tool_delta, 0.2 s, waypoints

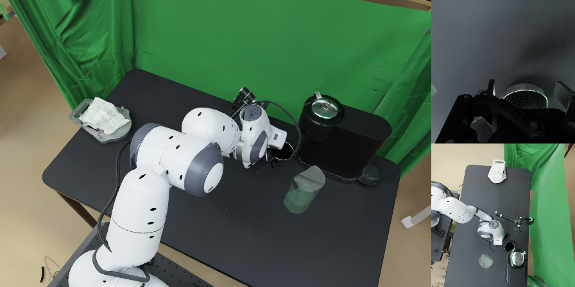R 212 1154 681, 30 95 10, -34 1 94, 83. Camera 1203, 0 84 54, 100 0 0

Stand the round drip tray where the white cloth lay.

R474510546499497500500
